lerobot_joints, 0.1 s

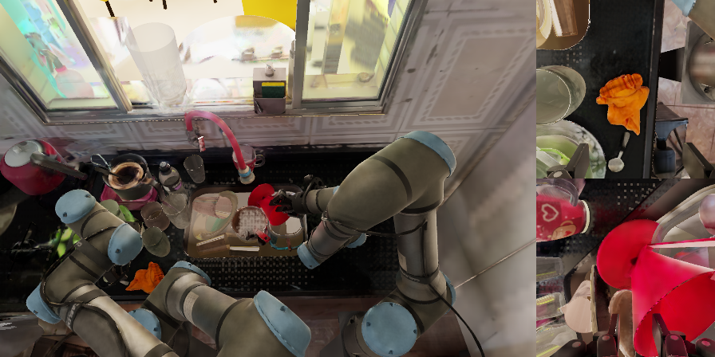R joints -56 -119 -142 34 115 69, 436 -45 155, 30 68 -67, -30 -60 -74, 34. L joints -35 -46 -140 -86 94 142, 199 392 277, -9 -1 -100, -99 -5 9, 88. Camera -115 -31 1179, 55 1 -84, -2 -100 -2
{"right_j1.pos": -56.5, "right_j2.pos": -119.2, "right_j3.pos": -141.7, "right_j4.pos": 34.2, "right_j5.pos": 115.2, "right_j6.pos": 68.6, "right_grip.pos": 39, "left_j1.pos": -34.6, "left_j2.pos": -45.9, "left_j3.pos": -140.0, "left_j4.pos": -85.6, "left_j5.pos": 94.2, "left_j6.pos": 142.3, "left_grip.pos": 100}

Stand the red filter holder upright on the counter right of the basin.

{"right_j1.pos": -56.3, "right_j2.pos": -119.6, "right_j3.pos": -141.4, "right_j4.pos": 34.4, "right_j5.pos": 115.0, "right_j6.pos": 68.8, "right_grip.pos": 39, "left_j1.pos": -34.6, "left_j2.pos": -45.9, "left_j3.pos": -140.0, "left_j4.pos": -85.6, "left_j5.pos": 94.2, "left_j6.pos": 142.3, "left_grip.pos": 100}
